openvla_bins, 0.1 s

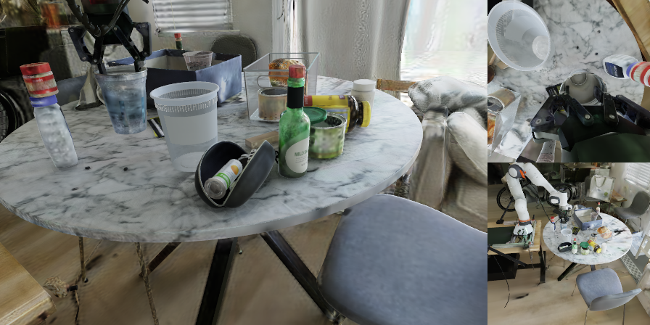R -235 -163 593, 5 88 46, -99 10 -8, 58. Camera 262, -6 -89 -46

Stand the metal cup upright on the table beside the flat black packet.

128 133 130 128 128 128 179
